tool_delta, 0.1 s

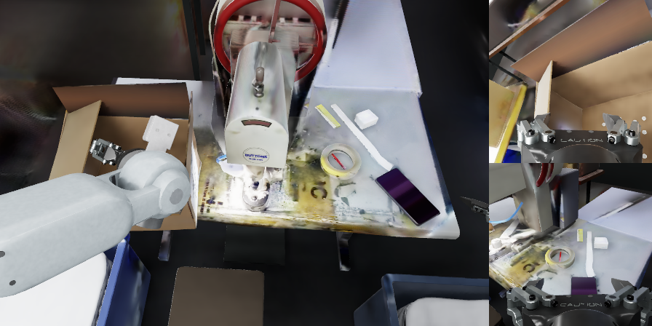R 481 630 367, -43 55 71, 86 0 52, 101. L -267 604 439, -48 60 63, 80 60 3, 80. Camera 860, 0 83 56, 100 0 0

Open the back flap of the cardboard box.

L493506506502496502499
